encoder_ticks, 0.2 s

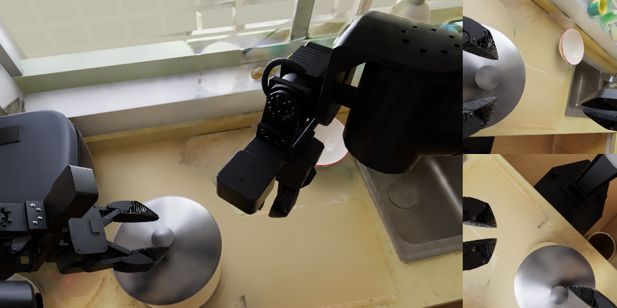R joints -114 -42 95 -118 -27 30 85, 374 -76 318, -10 11 -99, 71 70 0, 15. L joints -28 41 -15 -141 -3 79 -85, 385 104 262, 15 -71 -69, -97 -23 2, 55. Camera 173 21 821, 52 -10 -85, -19 -98 0
746,1568,3132,704,1746,2389,3019,15,1731,2520,1879,443,2015,2951,1086,55

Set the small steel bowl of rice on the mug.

746,1568,3132,704,1746,2389,3019,15,1650,2556,1899,491,2040,2940,1027,57
